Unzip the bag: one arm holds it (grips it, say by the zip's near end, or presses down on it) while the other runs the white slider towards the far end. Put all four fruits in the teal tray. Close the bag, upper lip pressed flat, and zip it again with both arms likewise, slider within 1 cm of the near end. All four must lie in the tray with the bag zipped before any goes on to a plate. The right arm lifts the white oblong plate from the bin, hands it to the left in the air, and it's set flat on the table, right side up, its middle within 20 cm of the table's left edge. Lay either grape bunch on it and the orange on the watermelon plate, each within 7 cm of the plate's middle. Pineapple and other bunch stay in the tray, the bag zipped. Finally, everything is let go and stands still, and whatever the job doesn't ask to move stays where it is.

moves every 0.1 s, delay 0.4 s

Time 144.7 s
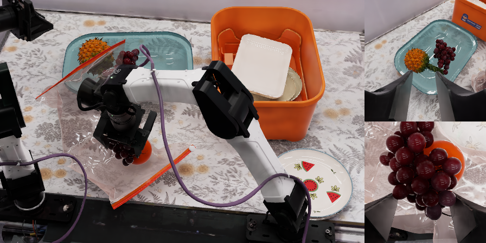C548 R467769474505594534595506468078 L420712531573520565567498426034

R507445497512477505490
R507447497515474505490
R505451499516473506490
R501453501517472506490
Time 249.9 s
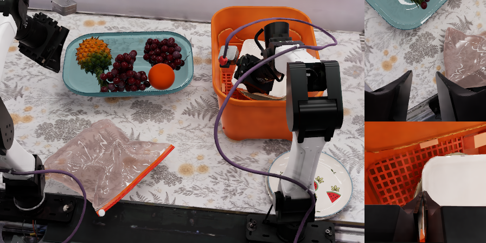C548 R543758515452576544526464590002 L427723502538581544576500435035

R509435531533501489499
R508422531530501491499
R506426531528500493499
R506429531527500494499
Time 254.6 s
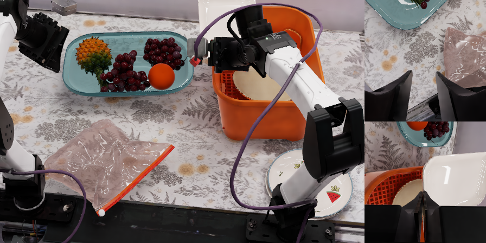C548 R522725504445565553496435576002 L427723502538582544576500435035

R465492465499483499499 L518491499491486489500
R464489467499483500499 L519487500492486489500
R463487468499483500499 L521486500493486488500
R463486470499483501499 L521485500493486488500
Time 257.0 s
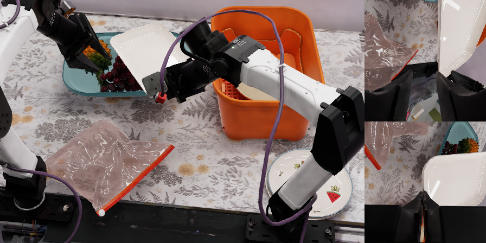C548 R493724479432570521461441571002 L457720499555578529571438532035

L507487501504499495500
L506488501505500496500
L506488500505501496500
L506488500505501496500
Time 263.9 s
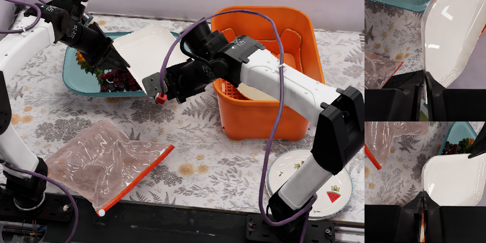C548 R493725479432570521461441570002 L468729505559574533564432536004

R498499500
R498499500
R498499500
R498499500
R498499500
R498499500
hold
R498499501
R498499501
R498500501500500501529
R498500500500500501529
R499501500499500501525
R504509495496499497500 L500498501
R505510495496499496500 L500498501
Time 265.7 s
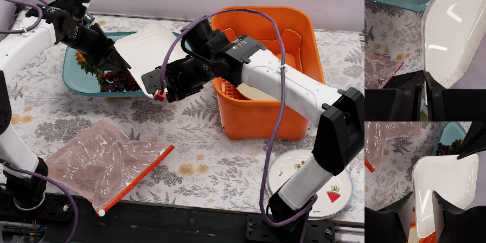C548 R491722480429567523463437569030 L469729505559574533565432535003

R506510497497501496500 L500498501
R505509498498500496500 L500498501
R504507499498501497500 L500498501
R503506500 L500498501
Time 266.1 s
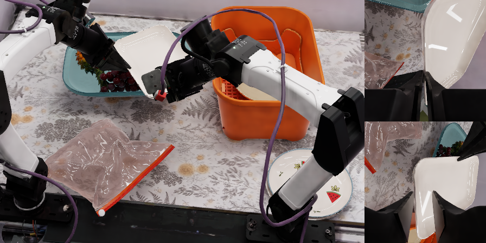C548 R492722479429567522463438569030 L469729505559574533565432535003

R501503500 L500498501
L500498501
L500498501
R501500502 L500497500
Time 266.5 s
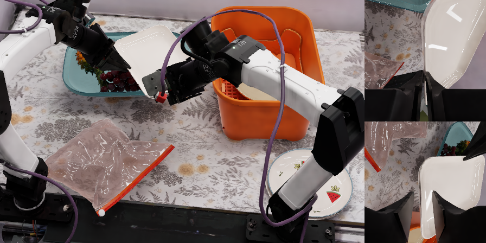C548 R492724478431569520461441571030 L469729505559574533565432535003

R501501502 L500498500
L500498500
L500498500
R509492498 L501498500
R518483496 L501498500
R524477493 L486499496500493500498
R526468492 L471500493499487500498
R520464491502498503500 L464501490499484500498
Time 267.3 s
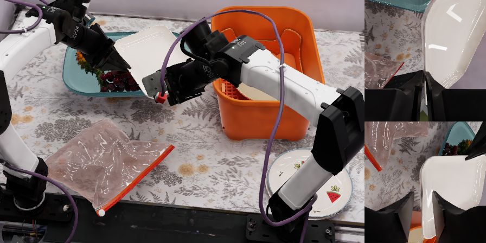C548 R493725478432570520461442571030 L469730505559574533565432535003

R511471492502497504500 L455504486499480501498
R505481493501496503500 L453508484498479502498
R501487494500497503500 L456513485496480503498
R499487495500497503500 L454515485495479503498
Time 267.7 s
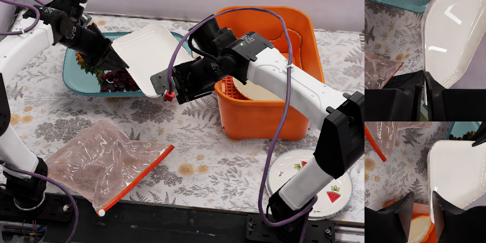C548 R500721478434572522462442572030 L464728504558573537561431539003

R498486497501498504500 L453516485495478503498
R498485497501498504500 L456517485495480503498
R498486498502498504500 L455517484495479503498
R499489498501498503500 L455516484495479503498
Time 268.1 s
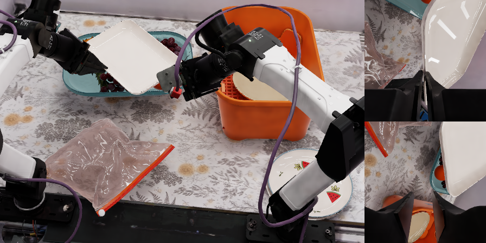C548 R502719477434572521460443572030 L452727501550571549553430548003

R499494498 L458518485494481503498
R498503510497505501508 L456518484494480503498
R497510521494511501508 L456519482494481502498
R496513527492514501506 L460519482494483502498
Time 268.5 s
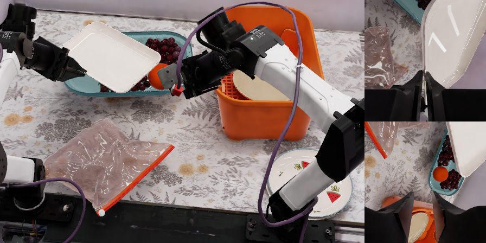C548 R501716476432570521461441571030 L439727498539571558542430558003

R494516535491517501508 L460519481494484502498
R493515538491519502508 L464519480494485501498
R493511536493518502506 L470519482495488500498
R494512540492521502508 L469522482495485500498
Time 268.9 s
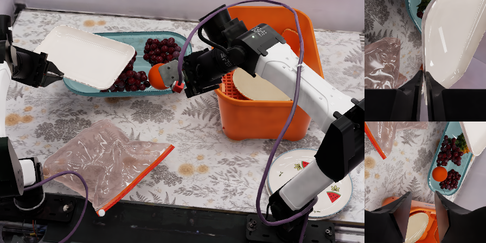C548 R502718479433571521464444575037 L424729495523573565527431567003

R494514544491523502508 L470523483496485499498
R496511537494520501506 L480520486496489498498
R497514540493521501508 L477524488496487499498
R497515540492523501508 L477528490497486499498
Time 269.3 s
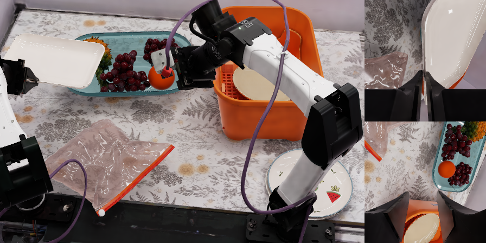C548 R500722487435573522476453585046 L411730492508574567514433573003

R497510536495520501506 L481527491497489499498
R498513537494520500508 L478532495498487500498
R499513534494519500508 L478536500499488501498
R498511537494520500506 L476543502499487502498
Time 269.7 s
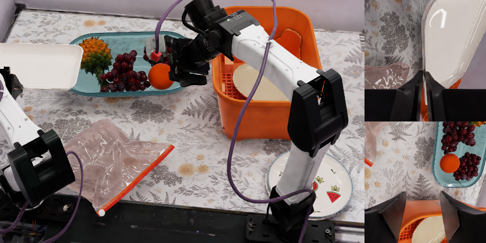C548 R498726496438574525490461592058 L403735488497575566501434575003

R499515537493521500509 L476548503499483502498
R499518535492520499508 L477547506499482503498
R500517534492520499506 L479548508500481504498
R502514527494517499500 L483535507500485504498
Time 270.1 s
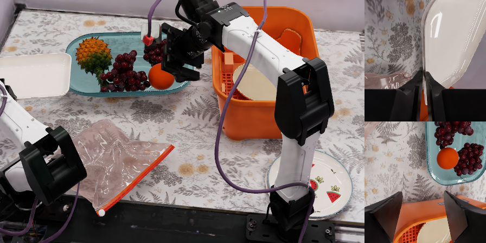C548 R497729506441576529505468595066 L398744487491577564491436576003

R503515524493517498508 L483536507501485504498
R503517523492518498508 L482537507501485504498
R501517528492519498506 L483544507501486504498
R503521526491520498505 L486541504500489503498
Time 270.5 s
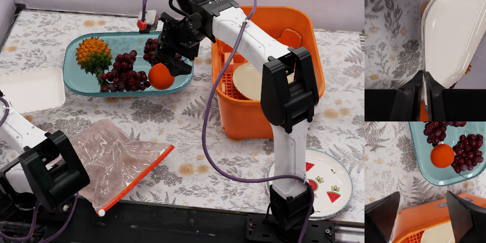C548 R495732515445577532519475595073 L395759487483578560481438576003

R505522522490519497500 L486533504501492504498
R505519519491518497507 L487527504502494505498
R504517518492517497500 L489527504502496505498
R502520519492517497500 L491523502502496505498
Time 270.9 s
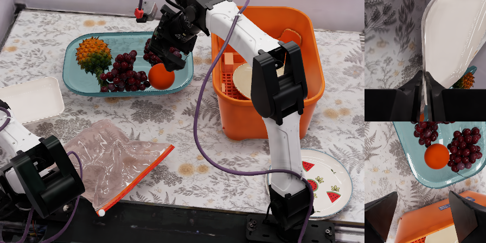C548 R493735522448579533531481593081 L393770488477579557474438574003

R501524520491517497500 L492519502501497504498
R500527522491518497500 L492514502501497504498
R501528521491517497500 L493512501501497504498
R504523515493514496500 L494511500501497504498
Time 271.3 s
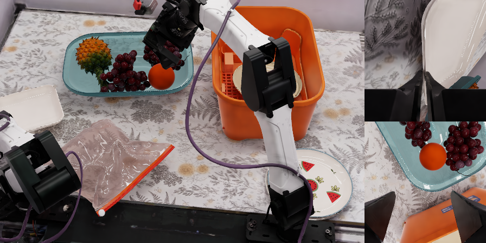C548 R493738527451581534543488590087 L392777489475578557472438573003

R504521511493513496500 L496510498500498503498
R504518509494513496500 L496508498499498503498
R503518509495512497500 L497508497499498502498
R504518507495510496500 L497508497499498502498
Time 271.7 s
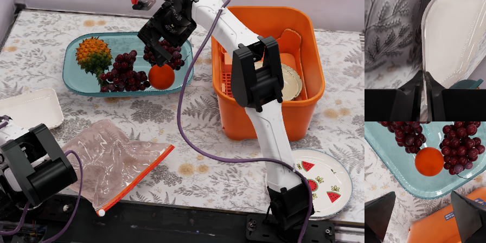C548 R490743533455583533553495585087 L391780490474577558472437572003

R504518505495510496500 L497508497499498502498
R504516507496509496500 L497507497499498502498
R504517507496510496500 L498505497
R503518508496510496500 L499504498
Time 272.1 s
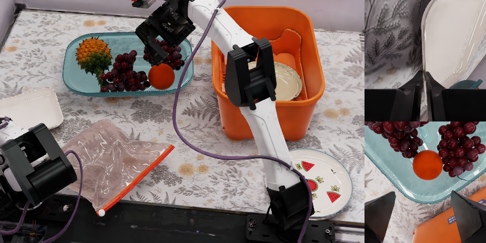C548 R489746536457584533559499581087 L391780490473577558472436572003

R503519507496509496500 L501503497
R505517505497508495500 L501503497498500500518
R506514502497506495500 L502503497498500499518
R506511502498505495500 L502503497498500499516
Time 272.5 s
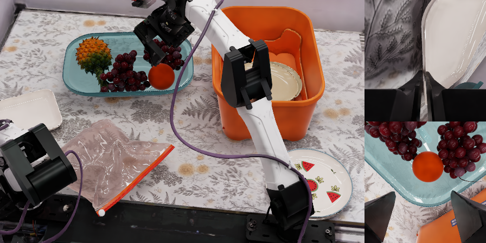C548 R488747537458585533562501578087 L390781490471576558473435571003

R505510502499505496500 L503504496
R506511502499504496500 L503504496
R505512501499504496500 L503504496
R504510501499502497500 L503504496
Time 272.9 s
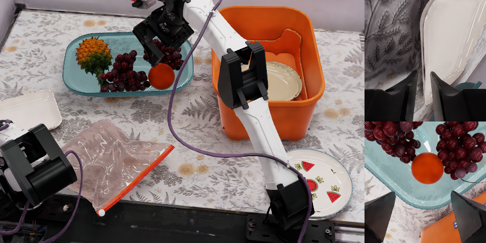C548 R488748538459585532565502576087 L390781490471575559473434570020

R502508500 L502504497
R499505500 L502503498
R499504500 L501502498
R498501501
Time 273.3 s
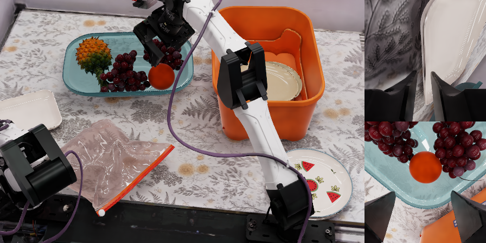C548 R490750538463587533567501574087 L390781490471576558473435571020

R497498502
R497496502
R498496501
R498497500
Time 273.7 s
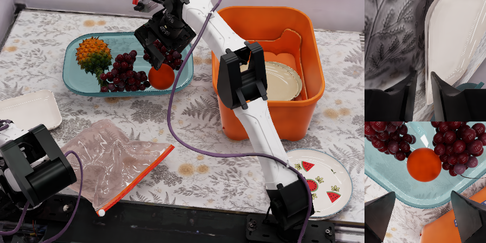C548 R490752538464588532568501574087 L390782489471577557472436572020

R498497500
R499497500
R499497500
R500497500
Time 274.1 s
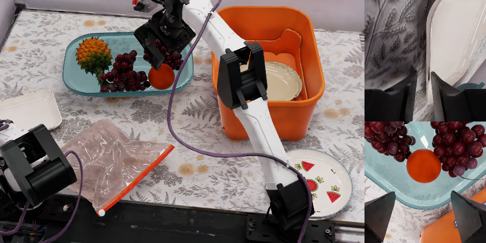C548 R490752538464587532568501574087 L390782489472577557472436572020

R499497500
R499499501498511503500 L504489493
R497501502496523506500 L507479486
R497503503495533509500 L508464484
R497505503494538510500 L507454486
R498501503495541511500 L508448490498502498500
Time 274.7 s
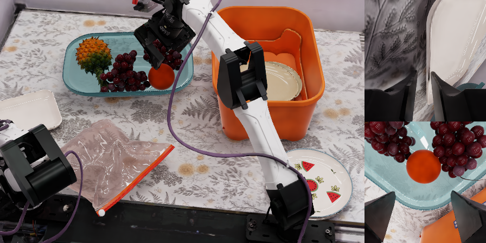C548 R490752538464587533568501573087 L391782489472577557472437572020

R495490505497542513500 L510450491496503496500
R494484506499543514500 L509447494497503497500
R493484505499543514500 L508445496497503497500
R494488504498544513500 L507446496497503497500
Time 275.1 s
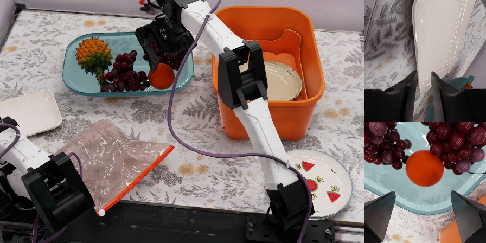C548 R490759539470589536589512544087 L391767486468574559472433569020

R495491503497544512500 L506446496497503498500
R496493503496544512500 L506463496498502498500
R498495503496544512500 L507480497498503498500
R499503503496539508500 L507495496498503498500
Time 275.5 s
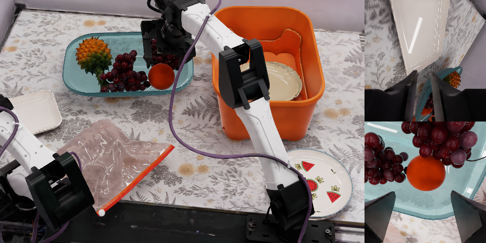C548 R489758540475587542597522511087 L391752486468575558472434570020

R501511502496534505500 L505498498
R502523502496526500500 L503495500
R503536502496521495500 L502494501
R505543502495515493500 L502493502
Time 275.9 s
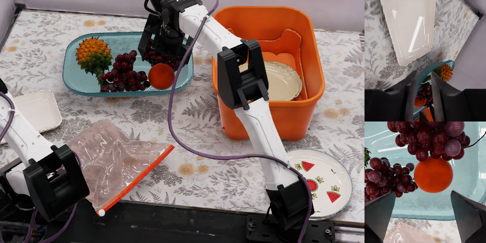C548 R487758541483587547591532473087 L392744485470576557471436571020

R505541501495511492500 L501493502
R504533501496509494500 L500496501
R501535502496507495500
R501527499496505495500
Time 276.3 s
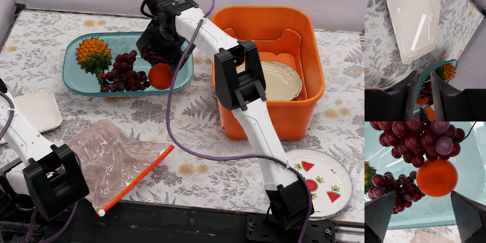C548 R487765542493588547583531453087 L393743484471577557472436572020

R502514499498503496500
R503502498500502496460
R505500496500502496460
R504500497500502496460
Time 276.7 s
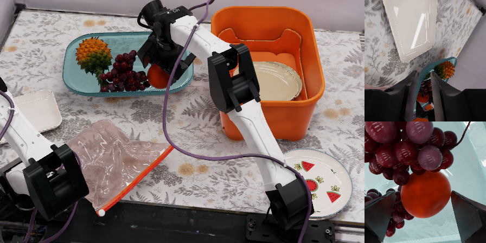C548 R487774543498590543581527448087 L393742485472576558473436572020

R503500498500502497460
R503500498500501497460
R503500498500501498460
R502500499
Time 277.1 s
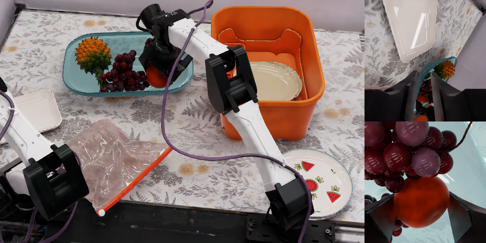C548 R487775543499590543580527447071 L393742485472576558473436572020

R502501499
hold
hold
hold
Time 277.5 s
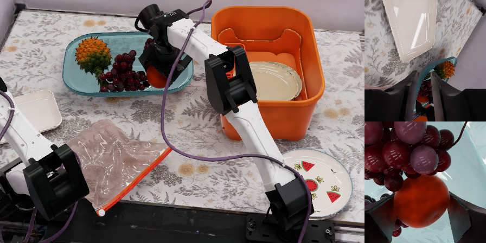C548 R487774543501590544580525446070 L393742485471576558473436572020

R500485499503495500490 L508500507500507503500
R500470500507490500490 L515499514500514505500
R500469500507490500490 L515499514500514505500
R498453501510488502490 L513499516501515506500
R496442504512487503490 L510498516501514508500
R497440502512487503490 L511497518501516509500
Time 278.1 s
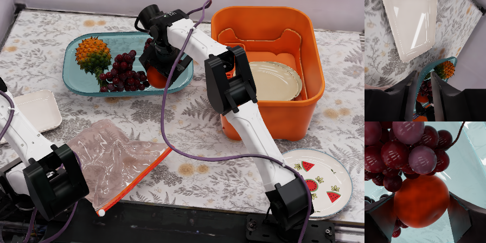C548 R488774542502590543582523448070 L396742486476577560479436574020

R498438500512486503490 L514497519502518509500
R499439498511485503490 L512497520502517509500
R500441495511485502490 L512495520503517510500
R503448486509487502490 L514494522503518510500
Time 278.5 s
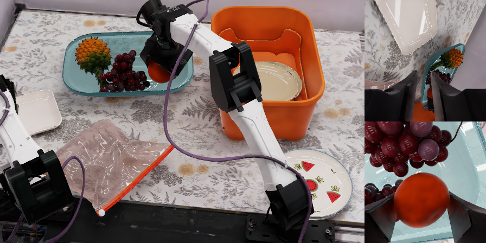C548 R488764542498587549586527456070 L401742489482576562491436576020

R508455475506489501490 L515493523503519511500
R508463472504491501490 L512492522504517510500
R508468469504492501490 L512490522505517510500
R508476465503493501490 L511489521506516510500
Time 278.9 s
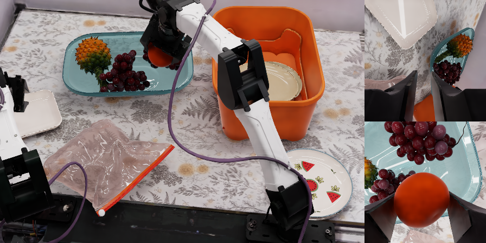C548 R489748541493582557590530468070 L406743493490576564508437577020

R512483459502494500490 L513488522506517509500
R508485471503495501490 L510488519506514508500
R508482474504496502490 L510489519505514508500
R509483474504497501490 L512490519505515508500
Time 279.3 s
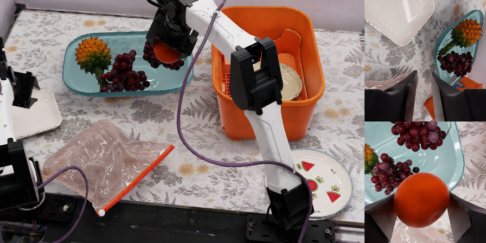C548 R495741531492582557592528472070 L411744498497577564525438575020

R514487465503497499490 L515489520506517508500
R510487472503497500490 L512489518506514507500
R512486471503498500490 L513490518506514506500
R514487470503499499490 L515489519506516506500
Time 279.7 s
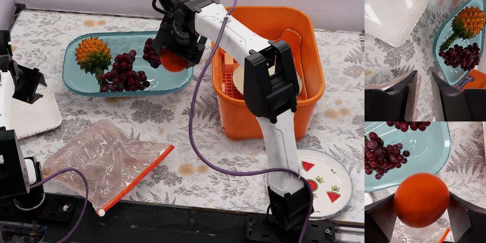C548 R499738518492583555593526474070 L415744502502577564540441570020

R519492462501499498490 L518489521506518506500
R514493468 L516489518506516505500
R516492468500499499490 L517489518506516505500
R517494467500500498490 L518489518506517505500
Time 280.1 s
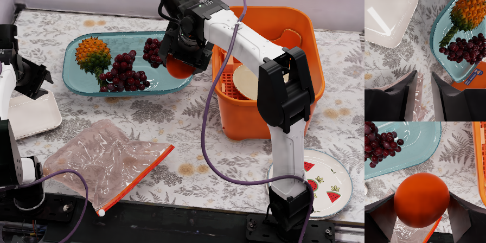C548 R503734510492582557594526476070 L417744505506577564549443565020

R521497460498500496490 L521489521506519506500
R517498467499500497490 L517490517505516504500
R520498468499500497490 L518490518507516504509
R524502467499500497490 L519489518508518504509
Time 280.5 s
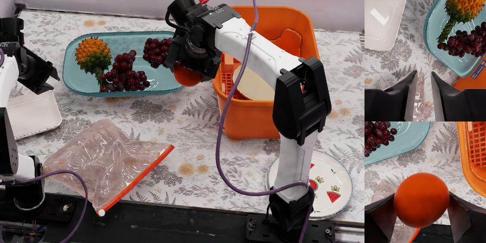C548 R508731499492582557594524478070 L422744509512577562562445556020

R527504463498500496490 L523489520509520505507
R530505462498500496490 L525489523510522505509
R532505464498500496490 L526489523511522505509
R532509468498500495490 L524489522511521504507
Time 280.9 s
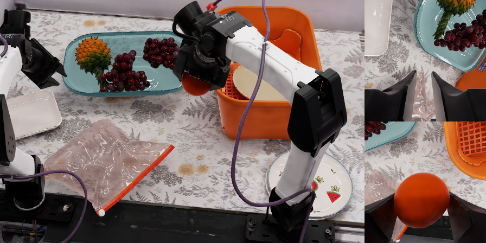C548 R514729488494582557595522478070 L425744513518577561571447546028

R535514471497500494490 L525489523511522504510
R536516473497499494490 L525488523511522504509
R536518476497499494490 L525488522511522504507
R539519479497498494490 L526489521511522504509
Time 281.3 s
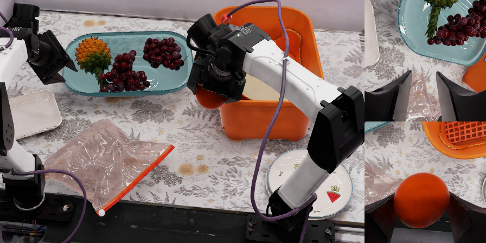C548 R523729478496582557596520478070 L431744517526576560581449530038

R541521483497499494490 L526489521511522504509
R541523485497498494490 L527489521510522503507
R539526486496497494490 L527489521510522503510
R538528488496495495490 L526490519510522503509
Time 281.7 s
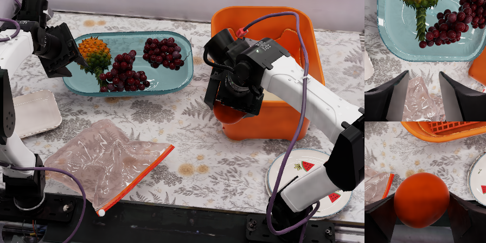C548 R532732471498583556596517478070 L435743522532575558586451515047

R537529489496494496490 L526490518510522503507
R524522494497493498490 L522490514509517502500
R520520497498492499490 L522490514509517502509
R520521500498491499490 L523491514509518502509
